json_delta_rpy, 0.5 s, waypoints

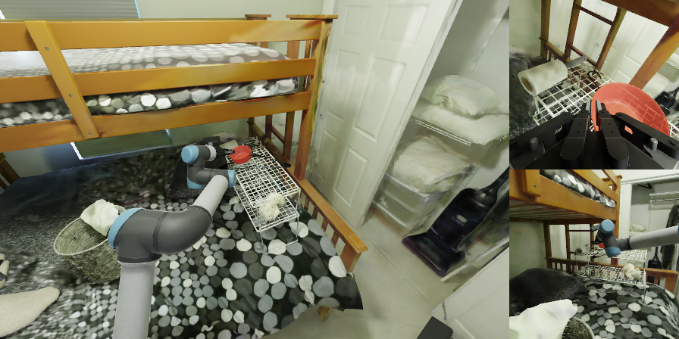R 825 367 456, 90 -12 -41, 3 -94 33, 7. Camera 29 -232 1075, 70 40 -60, 49 -87 0

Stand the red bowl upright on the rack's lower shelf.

{"arm": {"position": {"x": -113.2, "y": 40.4, "z": -76.9}, "rotation": {"roll": 0.5, "pitch": -6.5, "yaw": -13.5}, "grip": 0.00}}
